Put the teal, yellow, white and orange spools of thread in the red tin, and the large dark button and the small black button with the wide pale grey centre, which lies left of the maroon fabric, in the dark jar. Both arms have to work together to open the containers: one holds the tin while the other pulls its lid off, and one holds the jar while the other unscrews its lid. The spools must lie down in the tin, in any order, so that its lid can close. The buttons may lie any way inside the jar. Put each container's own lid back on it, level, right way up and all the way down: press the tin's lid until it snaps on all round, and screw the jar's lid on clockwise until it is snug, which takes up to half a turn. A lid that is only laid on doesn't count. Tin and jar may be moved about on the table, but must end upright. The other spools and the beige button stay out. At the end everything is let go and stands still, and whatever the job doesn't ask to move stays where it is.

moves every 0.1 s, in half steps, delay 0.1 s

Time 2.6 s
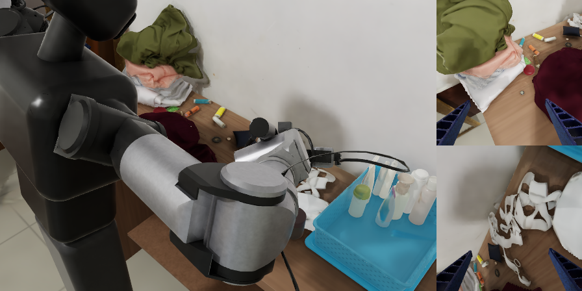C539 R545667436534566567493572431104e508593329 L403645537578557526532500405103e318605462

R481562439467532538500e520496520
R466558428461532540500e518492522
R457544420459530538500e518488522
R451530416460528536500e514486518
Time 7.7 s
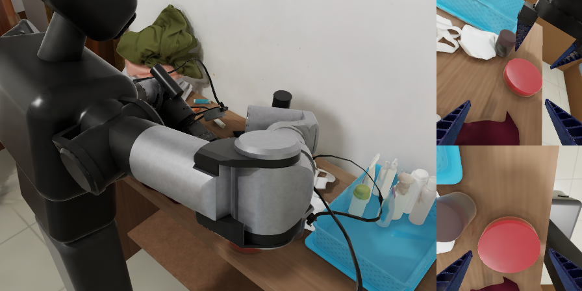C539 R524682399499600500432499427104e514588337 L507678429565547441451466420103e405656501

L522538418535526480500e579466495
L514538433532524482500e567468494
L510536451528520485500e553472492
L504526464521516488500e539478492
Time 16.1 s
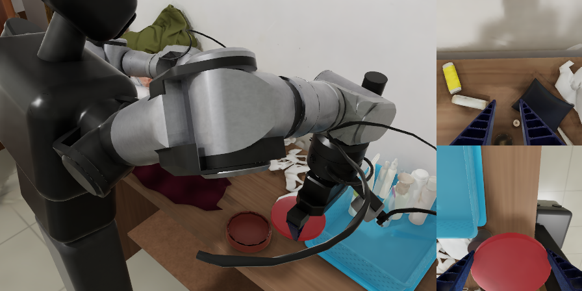C539 R546658379499600499432499427096e502562340 L510687516539578549581496442034e425635510

L448510601505442505500e513492495
L465504556504466504500e506496497
L487500523502488502500e504498498
L500500504
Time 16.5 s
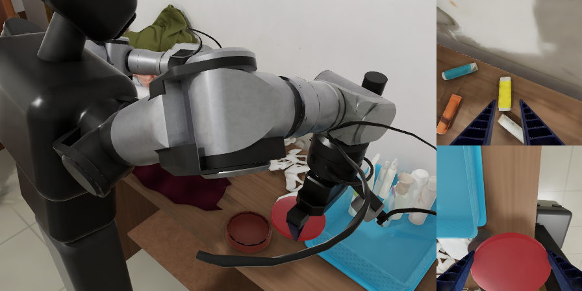C539 R546658379499600499432499427096e502562340 L502688530521577560594500467034e427634509

hold
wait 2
L499510506
L499520512
L494526515
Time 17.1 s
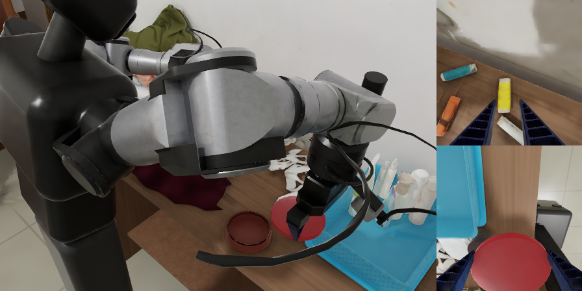C539 R546658379499600499432499427096e502562340 L503689531522577560594499466034e427634509

L495530511
L497532508
L498524502e502496502
L498516500e502492504
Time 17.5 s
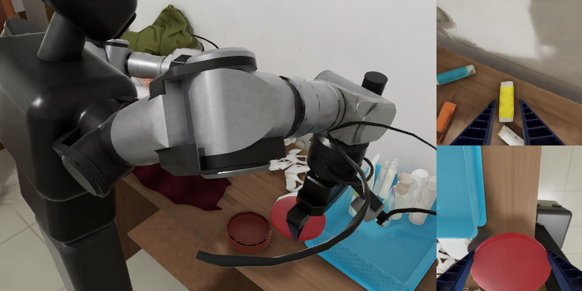C539 R546658379499600499432499427096e502562340 L502694533522577560594499467034e426635509

L500506504
L498506500500498500466
L498504500500498500466
L498502500500500500482
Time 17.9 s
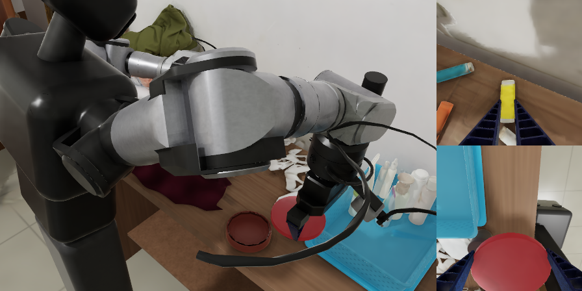C539 R546658379499600499432499427096e502562340 L502696533522577560594499467019e426634509

L498502500500500500482
L498502500500500500482
L496466496
L497430494
L502406486
L498410480
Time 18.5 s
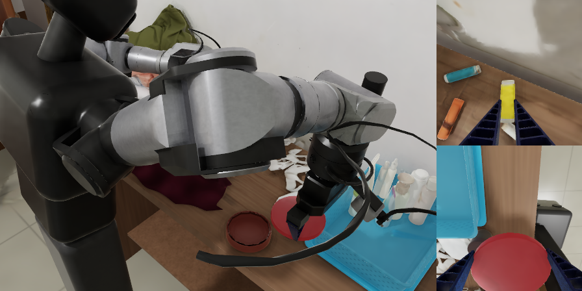C539 R546658379499600499432499427096e502562340 L501685531521577560595500468019e426631511

L500446486e507460513
L502480496e503474510
L502496502
hold
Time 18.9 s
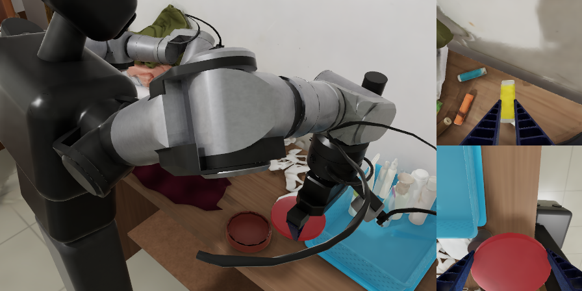C539 R546658379499600499432499427096e502562340 L500678530521577560595500467019e427626513

hold
L509500491500506500490e502498498
L528502467498520502490e509496495
L552506432496538504490e519492488
L575508396494552503490e528486483
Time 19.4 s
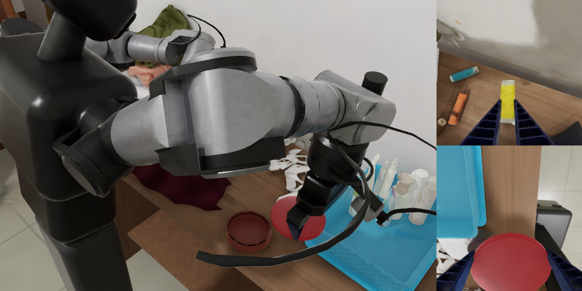C539 R546658379499600499432499427096e502562340 L506679523529578555589500454019e430624511

L582508365494566503490e533482478
L583506339494578503490e537480474
L574508311496586504490e540478468
L558506293496590502490e543474463
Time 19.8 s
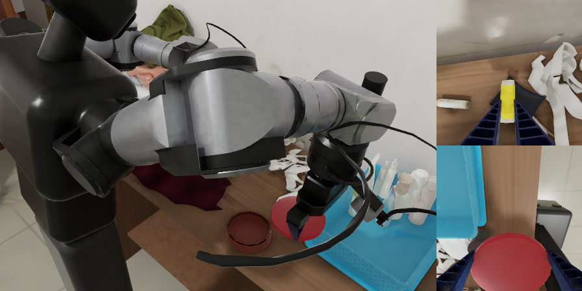C539 R546658379499600499432499427096e502562340 L524681488551582528550499413019e437621506

L535506285498594500490e541472460
L515504286498592498490e539470458
L492506292498588496490e537472456
L474504310501582494490e533472456
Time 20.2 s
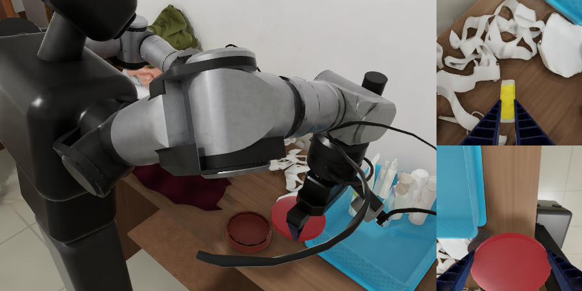C539 R546658379499600499432499427096e502562340 L528682448558581492491497400019e444616499

L460506328501576494490e529474457
L453506352499566492490e525476461
L453506382499554492490e518480466
L457506406499544494490e515482472
